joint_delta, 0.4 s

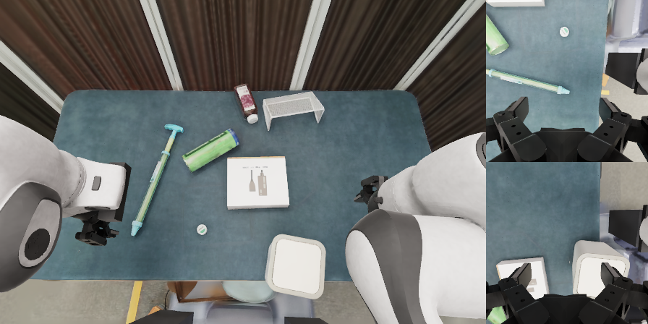R joints -1 -41 -1 -153 1 113 45, 331 -254 316, 1 2 -100, -100 3 -1, 85. L joints 1 -41 0 -153 -1 112 44, 332 254 323, 1 -2 -100, -100 -4 -1, 85. Camera 223 -17 863, 39 2 -92, 4 -100 -1

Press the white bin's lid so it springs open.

R487465546468512504629465 L456520494479495540572490
